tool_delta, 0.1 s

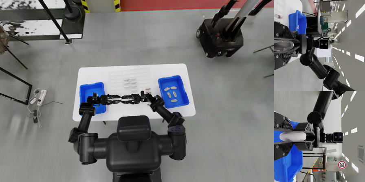R -136 1151 371, -100 0 -7, -7 0 100, 22. L -150 1123 370, 100 0 5, 5 0 -100, 24. Camera 1328, 0 93 37, 100 0 0

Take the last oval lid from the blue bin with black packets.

R499499489500500500478 L499499490500492500509
